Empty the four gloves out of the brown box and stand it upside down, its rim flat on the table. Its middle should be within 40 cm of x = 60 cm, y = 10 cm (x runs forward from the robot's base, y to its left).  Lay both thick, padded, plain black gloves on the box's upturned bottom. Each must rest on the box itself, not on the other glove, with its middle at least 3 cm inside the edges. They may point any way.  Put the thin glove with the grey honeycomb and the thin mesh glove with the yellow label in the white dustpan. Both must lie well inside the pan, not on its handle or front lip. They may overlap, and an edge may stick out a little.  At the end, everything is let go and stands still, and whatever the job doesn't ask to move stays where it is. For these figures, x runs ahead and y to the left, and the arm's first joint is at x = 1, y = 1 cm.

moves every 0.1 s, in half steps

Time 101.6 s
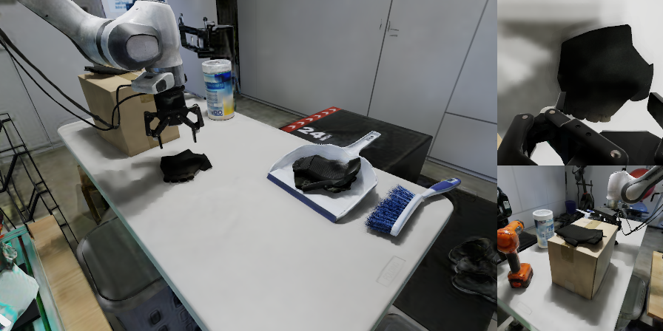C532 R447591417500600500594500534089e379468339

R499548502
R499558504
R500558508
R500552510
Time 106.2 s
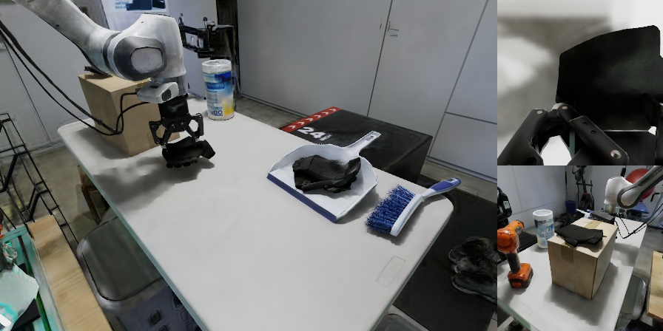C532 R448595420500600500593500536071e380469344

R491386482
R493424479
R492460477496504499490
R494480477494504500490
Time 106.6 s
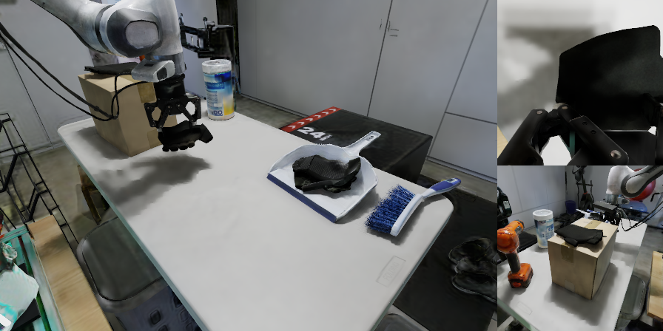C532 R448584420499600503593500536071e379467336

R495488479493504498490
R495488479493504498490
R496486483496504499490
R495486489
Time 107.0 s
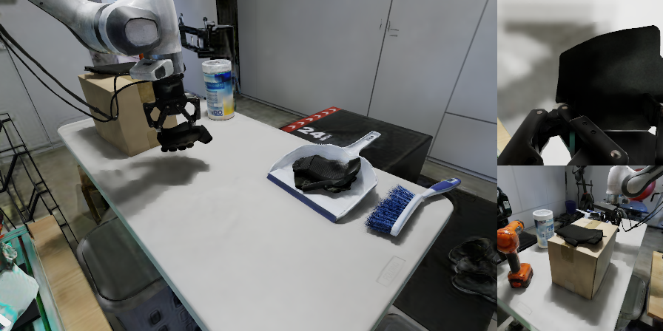C532 R447584418500600499594500535071e378467335

R496490493
R497494497
hold
R498504499
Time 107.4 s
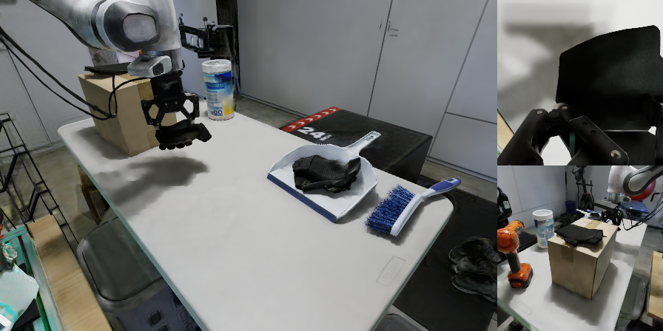C532 R447582417500600500594500534071e378467333

R500506500
R500504500
R502504501
R503502503
R503502503
R503502503
R503502503
R503502503
R503502503
R503502503
R503502503
R503502503
R503502503
R503480503500488500490
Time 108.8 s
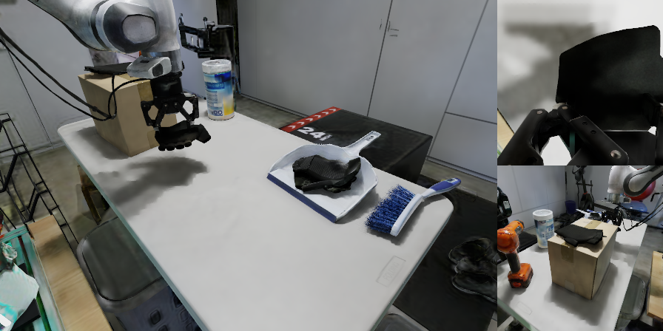C532 R447583417499600500594501534071e378467333

R503460503500476500490
R501432504500460500490
R496410501500448500490
R491396496499442502490
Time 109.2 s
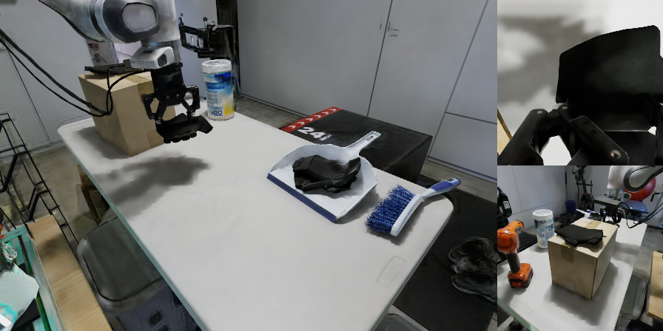C532 R448576419501600501587499550071e378467331

R488388495499440502490
R488390493497440503490
R488392493497440503490
R484394496497440503490
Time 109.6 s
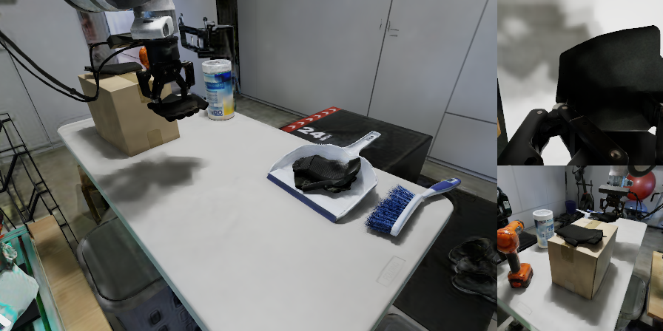C532 R448561419501600502570498572071e376467326

R483396498497438503490
R477400506495438503490
R470404514494438501490
R463412526494440501490
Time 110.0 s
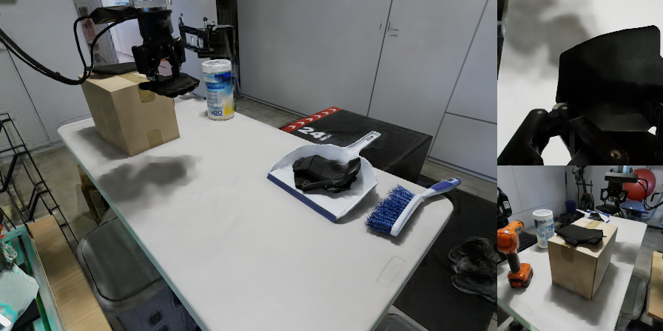C532 R446548421501600502547498589071e376467323

R455420534494440501490
R449434542494438501490
R442446549494438501490
R440462556495438503490
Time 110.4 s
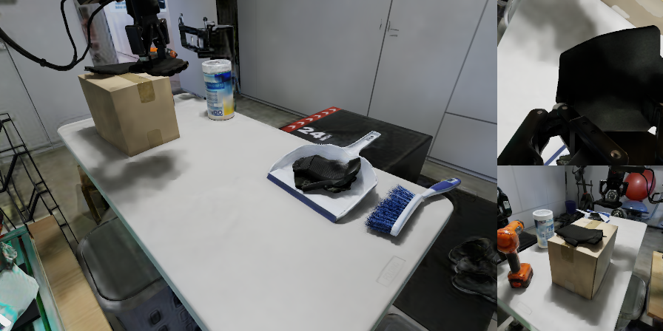C532 R439539429502600502519497598071e376467325

R439474561493440504490
R438484565493440504490
R434490568493440506490
R433492568493440506490
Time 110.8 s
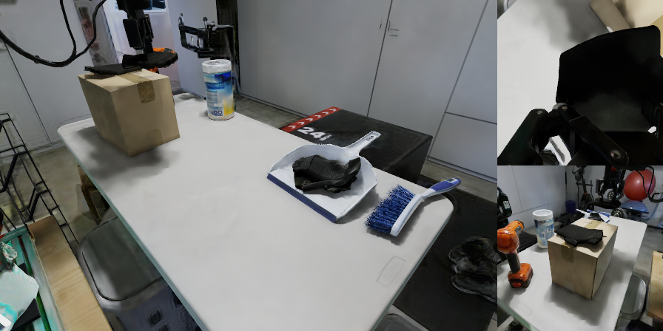C532 R431537438503600502490499600071e376467329

R433494568493440506490
R433492568495440505490
R433492568496440507490
R434496568496442507490
